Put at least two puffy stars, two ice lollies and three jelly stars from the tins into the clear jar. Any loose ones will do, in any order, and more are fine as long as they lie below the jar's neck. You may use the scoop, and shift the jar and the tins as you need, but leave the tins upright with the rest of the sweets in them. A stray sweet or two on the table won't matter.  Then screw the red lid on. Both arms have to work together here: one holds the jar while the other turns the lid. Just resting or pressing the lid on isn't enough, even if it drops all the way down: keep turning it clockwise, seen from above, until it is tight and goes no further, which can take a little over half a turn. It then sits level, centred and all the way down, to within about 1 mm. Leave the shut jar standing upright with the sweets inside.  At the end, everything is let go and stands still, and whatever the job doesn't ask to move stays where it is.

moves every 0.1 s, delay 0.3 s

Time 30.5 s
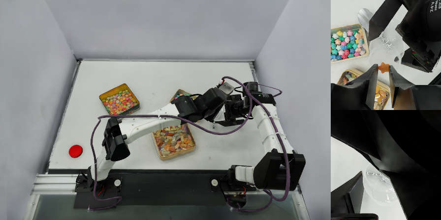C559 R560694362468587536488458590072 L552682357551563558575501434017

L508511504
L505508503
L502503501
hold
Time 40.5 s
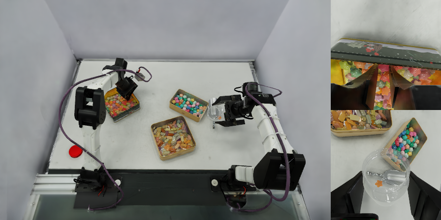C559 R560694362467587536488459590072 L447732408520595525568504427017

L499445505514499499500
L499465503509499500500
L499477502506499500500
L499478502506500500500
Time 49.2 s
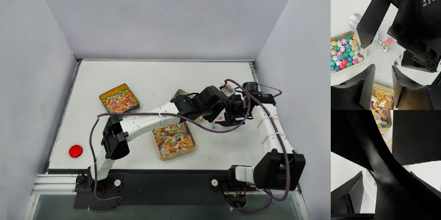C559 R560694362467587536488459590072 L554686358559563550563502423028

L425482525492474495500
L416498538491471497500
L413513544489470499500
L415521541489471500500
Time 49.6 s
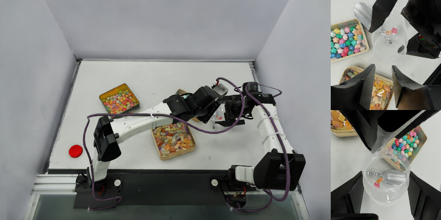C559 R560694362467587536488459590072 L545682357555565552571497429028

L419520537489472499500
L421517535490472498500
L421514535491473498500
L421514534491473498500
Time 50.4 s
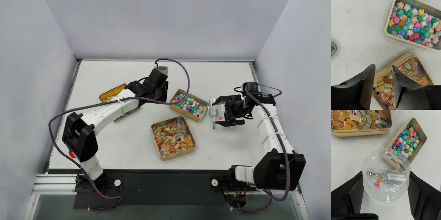C559 R560694362467587536488459590072 L494694384520576562598489482028

L422527526486474499500
L423532526484474499500
L425529526485473499500
L427521531488474498500
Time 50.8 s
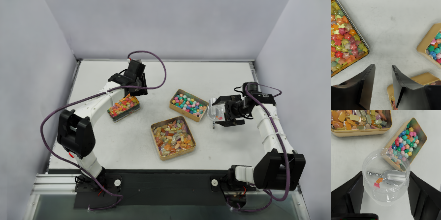C559 R560694362467587536488459590072 L469699395503580559598487513028

L428516534490474498500
L440519529491479498500
L453525523490484499500
L474529507489491499500
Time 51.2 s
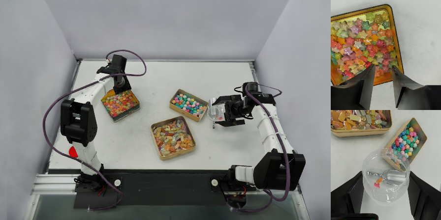C559 R560694362467587536488459590072 L442710408486588546589491545028

L488528499489496499500
L496519494491498499500
L498511495494499499500
L499504497496499499500
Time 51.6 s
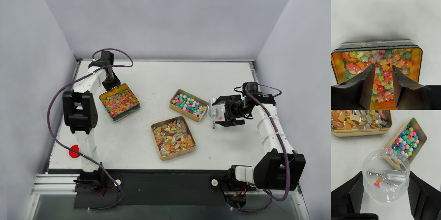C559 R560694362467587536488459590072 L430718414481591537582494557028

L498500498497499499500
L498499498497499499500
L498499498497499499500
L498499498
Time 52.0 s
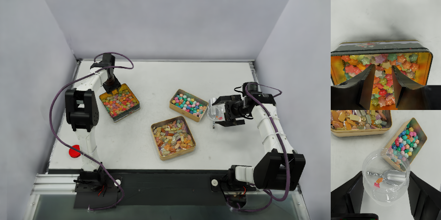C559 R560694362467587536488459590072 L430723413480592533582497557028

L498498498
L499498497
L500499497
L500501497
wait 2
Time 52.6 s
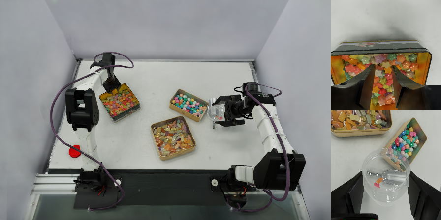C559 R560694362467587536488459590072 L430722413481593532582498557028

hold
hold
hold
L498505501500499500500
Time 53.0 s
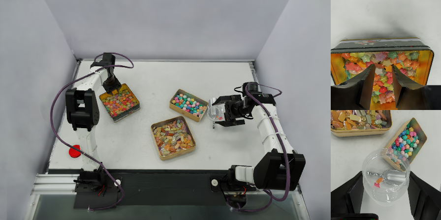C559 R560694362467587536488459590072 L430723412481593530582498557028

L497510501498500501500
L497517500497500501500
L497522499495500501500
L497520498496500501500
L497518498496500501500
L497513499
L497511499498500501500
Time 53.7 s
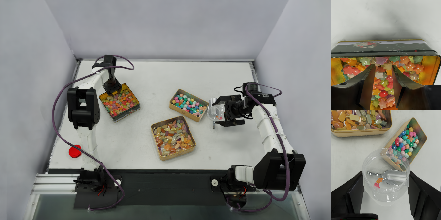C559 R560694362467587536488459590072 L430728412481595526582501557028

L497507500
L497505500
L497505500
L497505500
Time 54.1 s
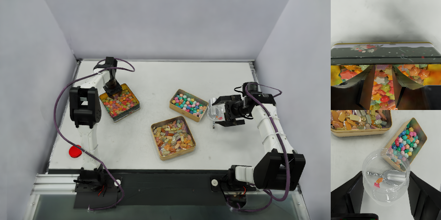C559 R560694362467587536488459590072 L430731411481595523582503557028

L497505500
L497505500
L497505500
L497505500
L497505500
L498505500
L498505500499500500486
L498505500499500500486
L498505500499500500490
L501505499
L502505498
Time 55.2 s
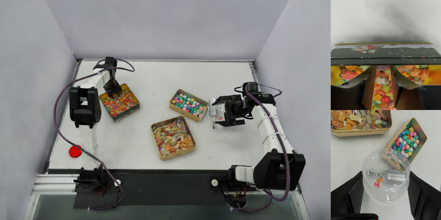C559 R560694362467587536488459590072 L429731411481595523582503558016

L502504498
L502493500502500500500
L502481503505500500500
L502463505510500500500
L502445507514501500500
L502430507518501499500
L502418505520501499500
L502431503517500499500
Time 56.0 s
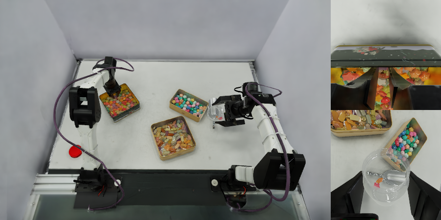C559 R560694362467587536488459590072 L429731412481595524581502558015

L502453500511500500500
L502473498506500500500
L501483497504501500500
L501483497503501500500
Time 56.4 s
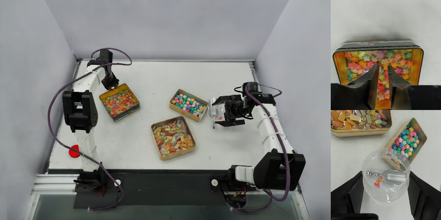C559 R560694362467587536488459590072 L429715414481591537581493558014

L502483497504501500500
L501484497504500500500
L502485497503500500500
L501488499
L501495500
hold
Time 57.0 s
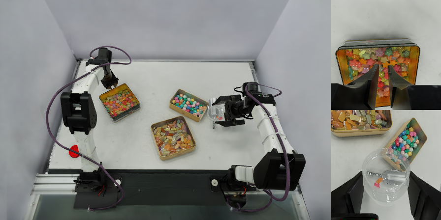C559 R560694362467587536488459590072 L429711414481590540581491557014

L501502500
L501502500
L500502500
hold
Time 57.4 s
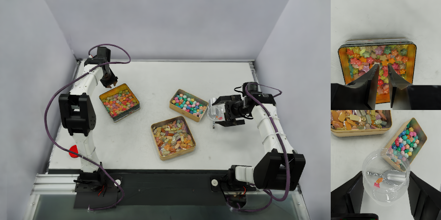C559 R560694362467587536488459590072 L429709414481589541581491557014

L500502500
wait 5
L500501501
L500501502
L500501502
L500502501
L500503500
L500502500
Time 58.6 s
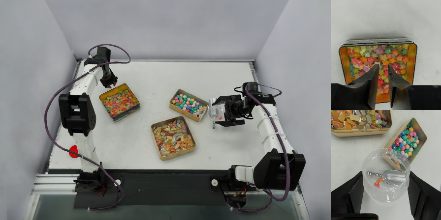C559 R560694362467587536488459590072 L429709414481589541581491557014

hold
hold
hold
hold
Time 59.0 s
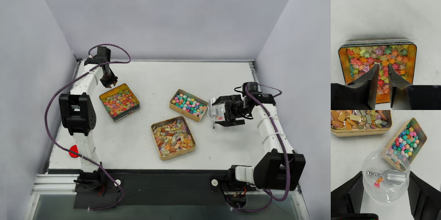C559 R560694362467587536488459590072 L429710414481589541581491557014

hold
L502502491499505499513
L504504482497509498513
L502511465493510497509
L501512453491510496500
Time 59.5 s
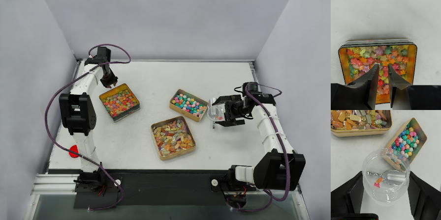C559 R560694362467587536488459590072 L429710414481589541581491557016

L499512462493508497500
L498514476494506497500
L500517489495504498500
L501521493494504498500
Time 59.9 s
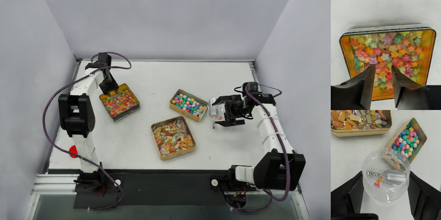C559 R560694362467587536488459590072 L430716404484593532584496553026

L502521493495503498500
L502521494495503498500
L501514494496503498500
L501509496498503498500
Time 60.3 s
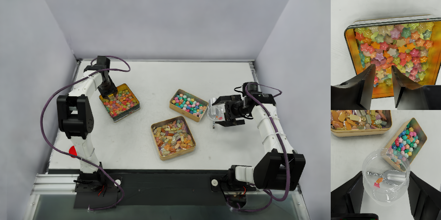C559 R560694362467587536488459590072 L429719401485595529585498552026

L501507496498502498500
L501506496499502498500
L501506496499502498500
L501506496499502498500
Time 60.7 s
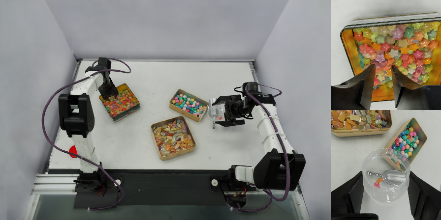C559 R560694362467587536488459590072 L429721400485595526586499552026

L501506496
L500504497
hold
hold
hold
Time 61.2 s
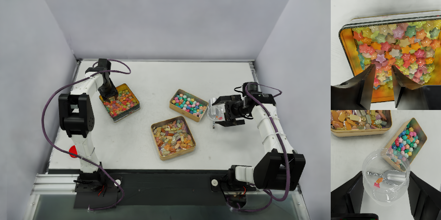C559 R560694362467587536488459590072 L429723399487596525586499551026

hold
hold
hold
hold
